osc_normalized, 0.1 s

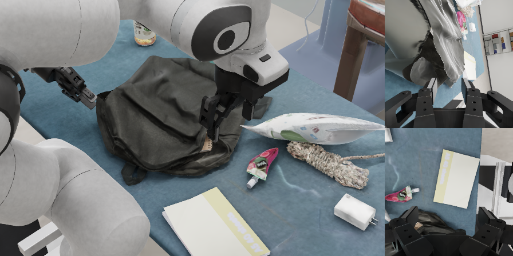R 325 -256 301, -3 1 -100, -100 0 3, 85. L 290 198 112, 23 -88 -42, -15 -46 88, 36. Camera -249 -767 999, 50 54 -68, 73 -68 0

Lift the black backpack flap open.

[0.000, 0.000, 0.000, 0.000, 0.000, 0.000, -1.00, 0.008, -0.049, -0.023, -0.003, -0.002, -0.004, 0.16]
